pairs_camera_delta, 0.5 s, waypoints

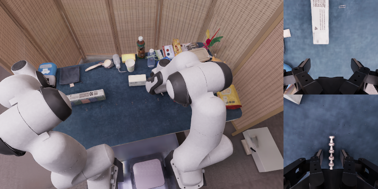R 137 -29 1228, 2 45 89, 87 -44 20, 38. L -551 20 1054, 2 46 89, 20 87 -46, 85. Camera 1101, -2 -46 -89

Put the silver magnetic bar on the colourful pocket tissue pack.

R: position x=+0 y=+1 z=-3 rotation rx=-0.4 ry=+0.3 rz=+0.4 grip=-38 | L: position x=+0 y=+0 z=+0 rotation rx=+0.0 ry=-0.1 rz=-0.1 grip=-1
